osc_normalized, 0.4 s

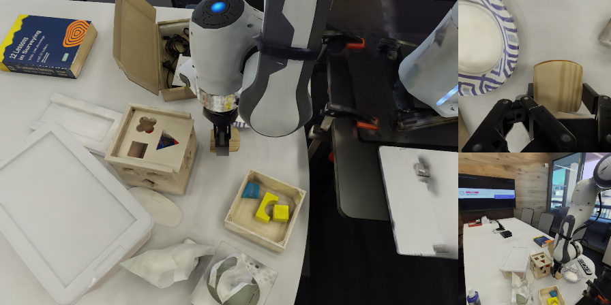R 427 103 64, 0 1 -100, -8 100 1, 63. Camera 385 441 679, 4 -44 -90, -100 -7 -1

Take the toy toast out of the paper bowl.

[0.014, 0.023, -0.114, -0.008, 0.001, -0.051, 0.46]
